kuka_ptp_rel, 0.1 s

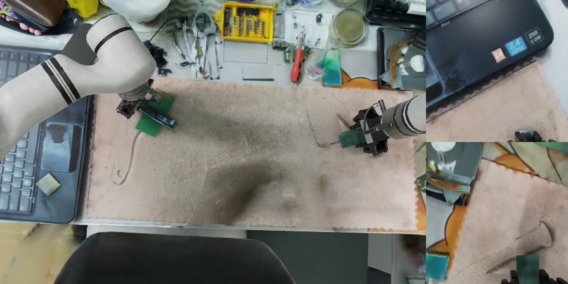R joints 23 94 -82 -83 -140 -106 257, 293 -366 48, 0 0 -100, -95 -32 0, 31. L joints -61 -111 122 60 128 85 -293, 341 82 13, 0 0 -100, 88 -48 0, 15. Camera 156 11 862, 13 -10 -99, 4 -99 10

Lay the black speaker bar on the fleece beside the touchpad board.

R: GRIP(23.7)
L: PTP_REL {A1 -0.38, A2 0.04, A3 -0.14, A4 -0.03, A5 -0.07, A6 0.29, A7 -0.03}
L: GRIP(0.0)
